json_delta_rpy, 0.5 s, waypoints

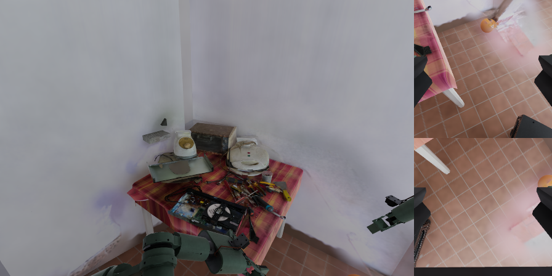R 559 -561 297, 35 13 -93, 35 -94 0, 75. L 461 -133 285, 36 -68 -64, -89 -46 0, 75. Base. Head 0 24. Camera 92 1 826, 91 0 -42, 0 -100 0

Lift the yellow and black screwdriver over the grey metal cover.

{"right": {"position": {"x": 0.0, "y": 0.0, "z": -0.1}, "rotation": {"roll": -0.1, "pitch": -0.4, "yaw": -0.5}}, "left": {"position": {"x": -0.4, "y": -0.4, "z": 0.0}, "rotation": {"roll": 0.0, "pitch": 0.0, "yaw": -0.1}}, "base": {"forward": 21.3, "left": 12.0, "turn_left": 0.4}}
